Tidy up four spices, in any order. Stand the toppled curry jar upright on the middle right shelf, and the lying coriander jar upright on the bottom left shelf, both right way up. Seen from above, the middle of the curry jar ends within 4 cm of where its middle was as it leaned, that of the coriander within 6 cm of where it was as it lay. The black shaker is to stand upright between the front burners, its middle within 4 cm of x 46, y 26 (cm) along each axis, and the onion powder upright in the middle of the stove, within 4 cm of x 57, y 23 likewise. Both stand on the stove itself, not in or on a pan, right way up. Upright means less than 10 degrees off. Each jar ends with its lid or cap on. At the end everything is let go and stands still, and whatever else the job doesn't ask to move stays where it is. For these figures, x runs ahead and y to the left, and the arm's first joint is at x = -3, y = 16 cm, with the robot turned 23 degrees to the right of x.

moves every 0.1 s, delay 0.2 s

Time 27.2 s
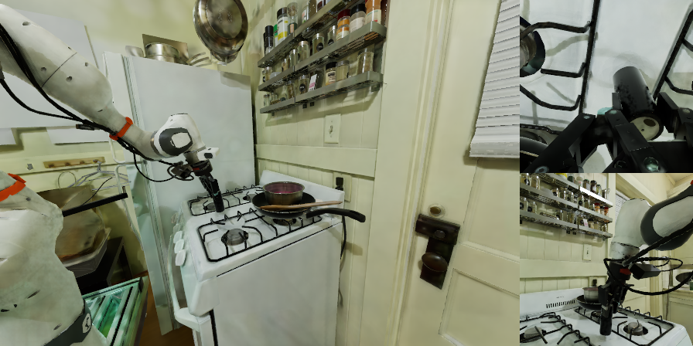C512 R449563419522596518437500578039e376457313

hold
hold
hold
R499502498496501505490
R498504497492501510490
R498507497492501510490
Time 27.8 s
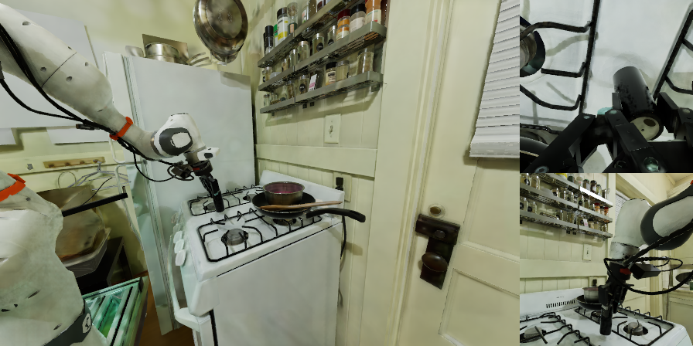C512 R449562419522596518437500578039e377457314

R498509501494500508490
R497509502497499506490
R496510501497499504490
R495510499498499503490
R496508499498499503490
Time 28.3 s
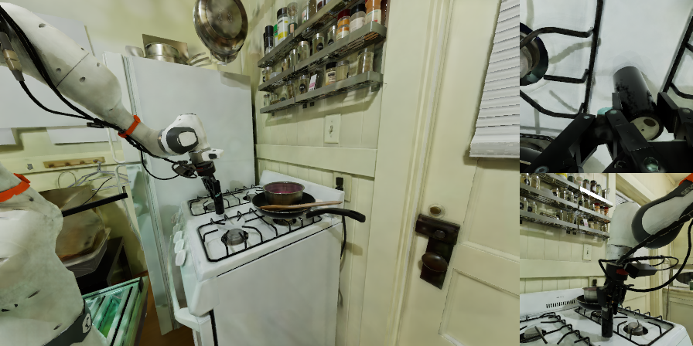C512 R450565419516598512438501579039e380457316

R496505499
R497503500
R497502500
R497502500
R497502500499499502522
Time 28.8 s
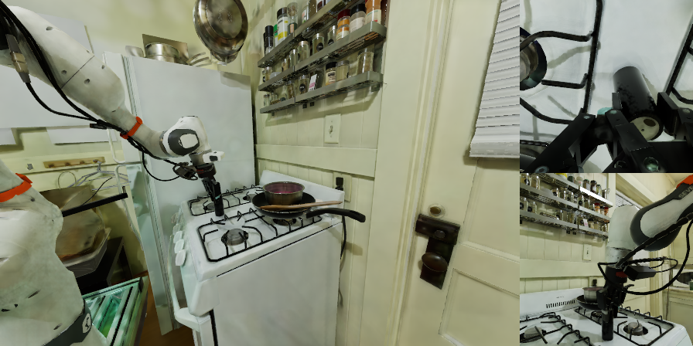C512 R449566418515598511438501579039e382457317

R497502499499499502522
R497502499499499502522
R497502499499499501515
R497500500500499501507
R497500500
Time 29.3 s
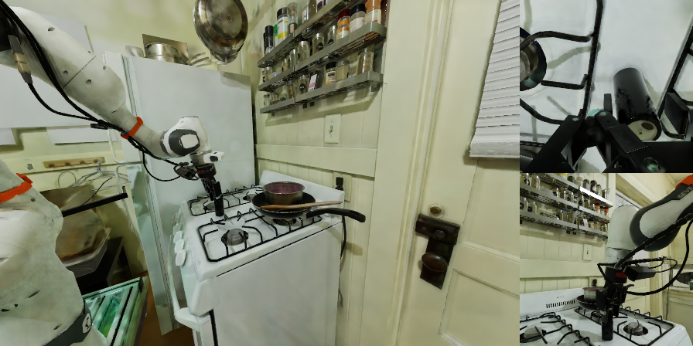C512 R449567418515598510438501578057e382457318

R498499500
hold
hold
hold
hold
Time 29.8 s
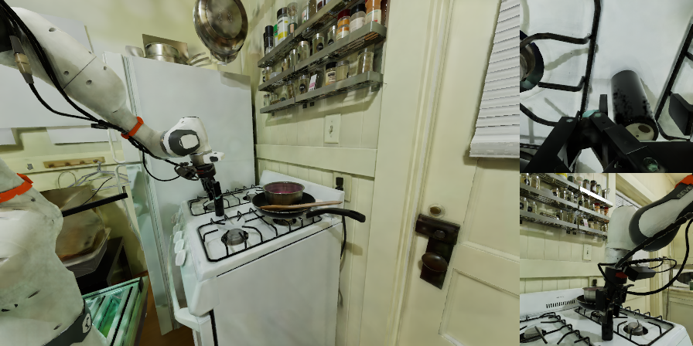C512 R448567419513599511437500578061e382457318

hold
R501499498
R501499498
R501499498
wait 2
R498484497
R495469496
R494453495
R494443495
R498435496
R502432497501501499500
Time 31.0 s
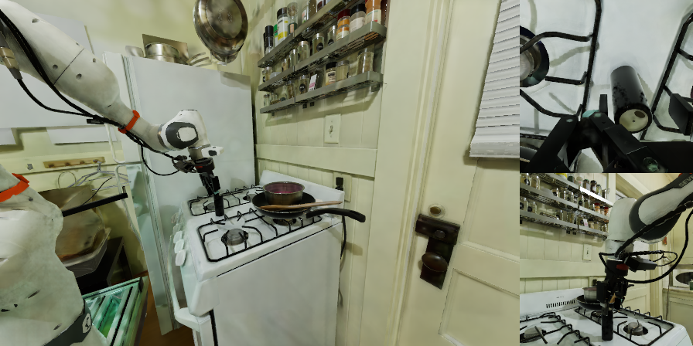C512 R447559418513599510437500578061e379457315

R516433498503502496500
R529436499504503493500
R543441498505505490500
R554446496505506488500
R561448495505506485500
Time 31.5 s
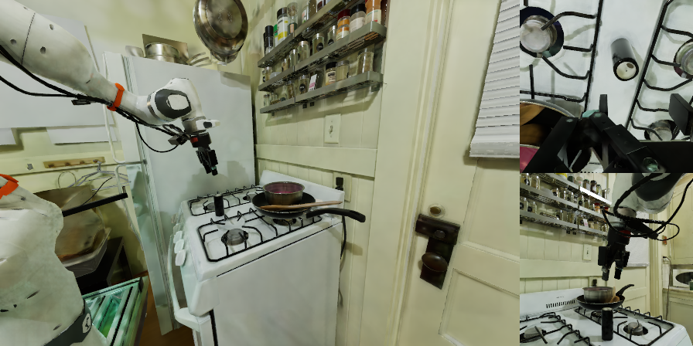C512 R450533417518597514438500579061e372458308

R564449495505507484500
R565448498506507483500
R566447500507507483500
R566447501508507483500
R567448502508507483500
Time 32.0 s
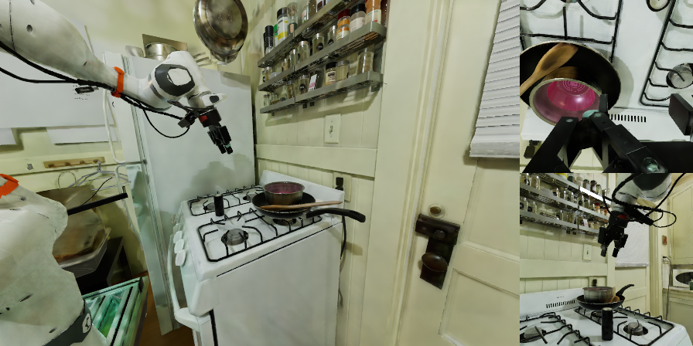C512 R469512415535592520445503583061e371458309

R568449503508508483495
R569450505508508483495
R569450506508508484495
R570450507509508484500
R571449507509507484500
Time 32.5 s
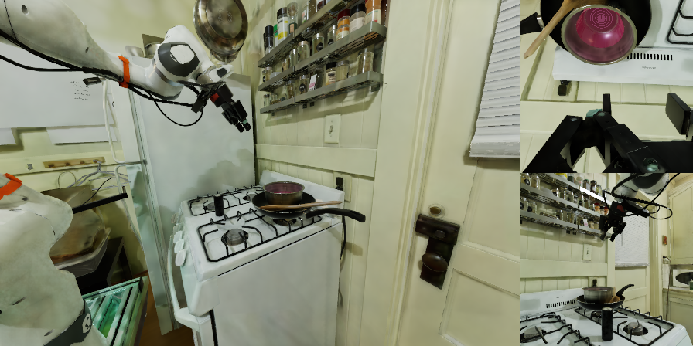C512 R490491413554580525452505588056e372458311

R571449507509507484500
R571449507508507484500
R571449507509507484500
R571448508509507484500
R571449508509507484500
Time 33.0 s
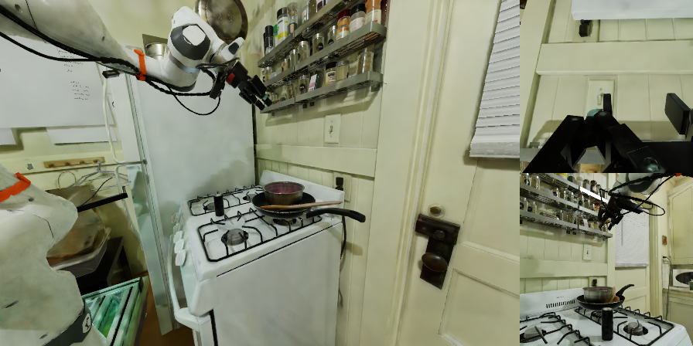C512 R511471411571566527461505592054e379457315

R571449509509507484500
R572449510509506484500
R572453515509505485500
R573457519508504486500
R563471524506502490500
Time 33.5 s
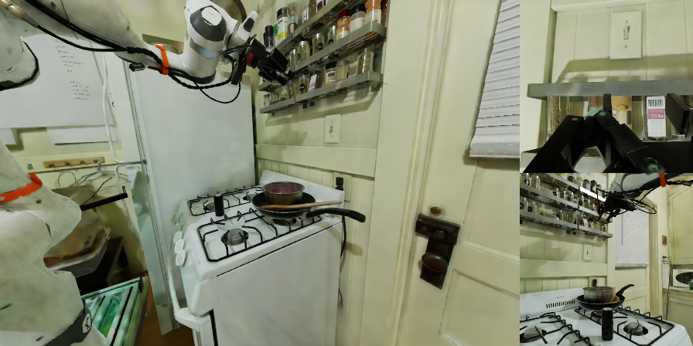C512 R532450409584548525470503595054e391457321

R552484526504501494500
R541493525503500496500
R532497522502500497500
R526500519
R522502516
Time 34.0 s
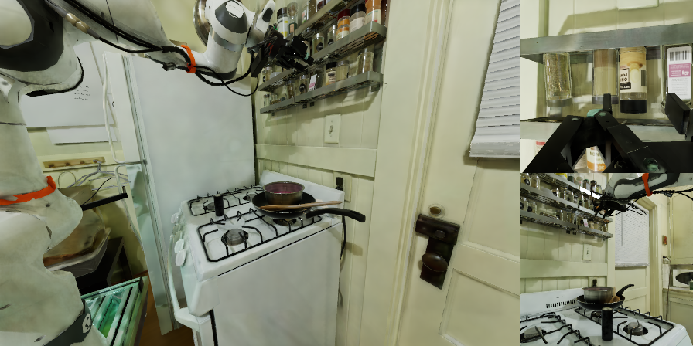C512 R548439413589539525472501596054e406460326

R520503515
R519504515
R519505516
R517507515
R514508514
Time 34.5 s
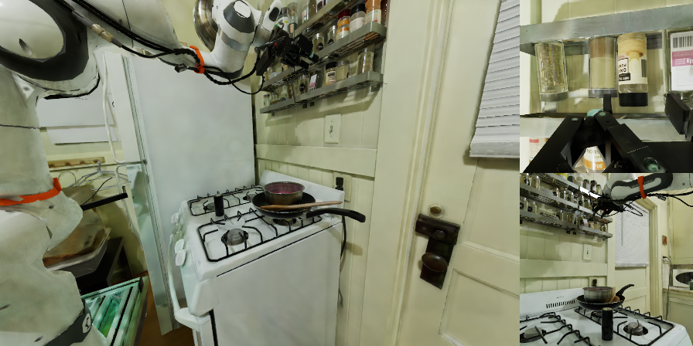C512 R552437415589538526472499596054e412462328

R512509513
R510509511
R508508510
R506506506
R504502501
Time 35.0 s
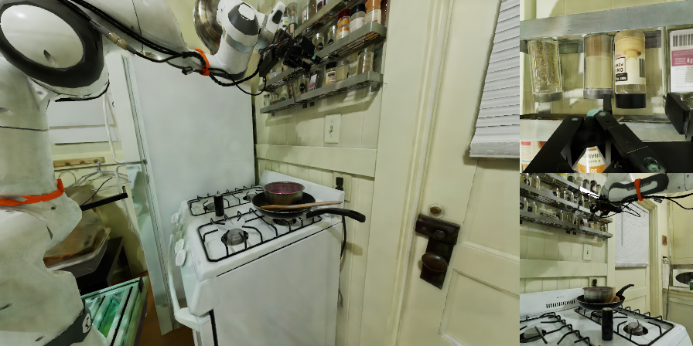C512 R555438417589538526472501596054e416464330

R501499498
R499498497
R498499498
R498500499
R498501499
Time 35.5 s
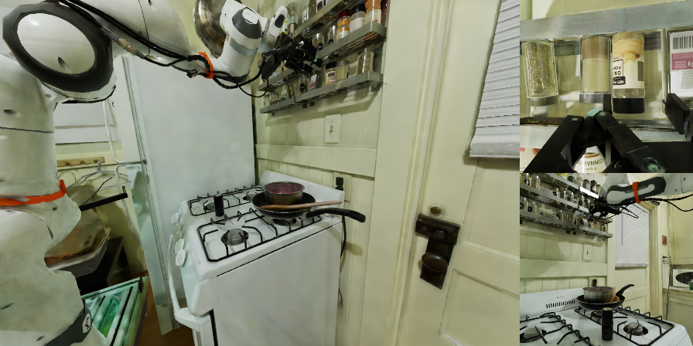C512 R557439419589537525473500596054e418465331

R498501499
R498501498
R498501498
R498501498
R498501499
R498501499
R498501499
R498501499
R498502499
R499502499
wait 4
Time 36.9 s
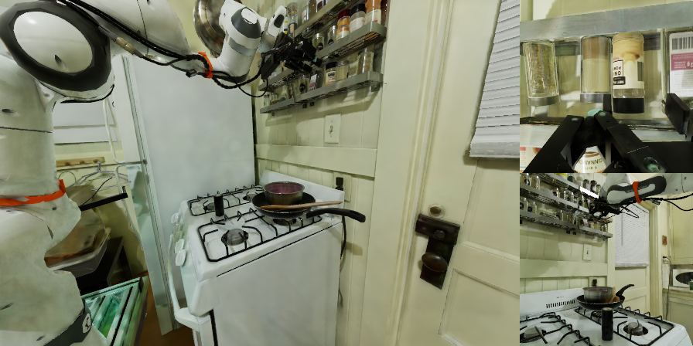C512 R556439418589537525473501596054e417464331

hold
R512505503
R524510507
R534515510
R542516515
R541511517
R536506517
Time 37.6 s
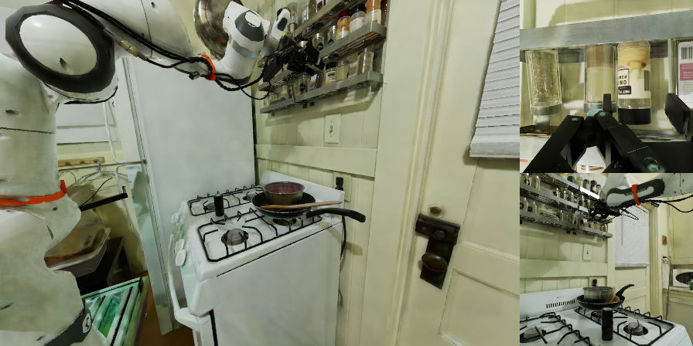C512 R560443418589539524474501597054e419466332

R531502516
R528500514
R522497511
R517497508
R512496506
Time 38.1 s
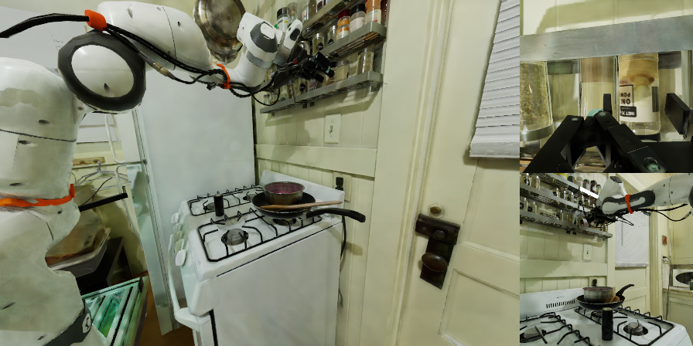C512 R569447421589539524474500596054e428471336

R509496505
R508496504
R508497504
R508496503500500499460
R506493501501500499460
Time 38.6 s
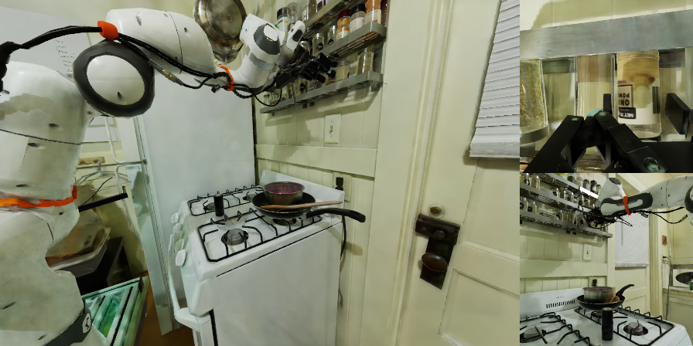C512 R571448422589539525473500596054e430474338

R504491499501500499460
R502492498501500499460
R501493499501500499460
R500495499501500499460
R499496499
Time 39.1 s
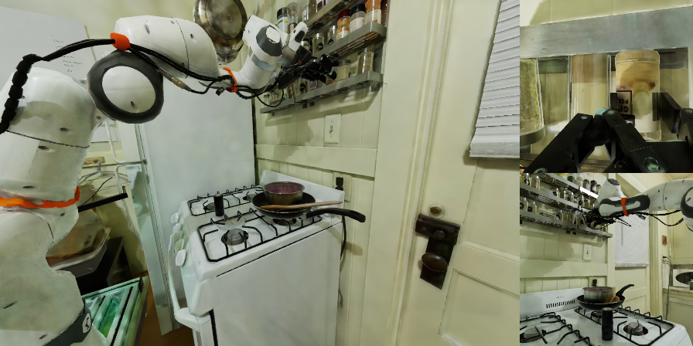C512 R573448423589539524473501596042e433476340

R499498500
hold
hold
R494503499
R489506498
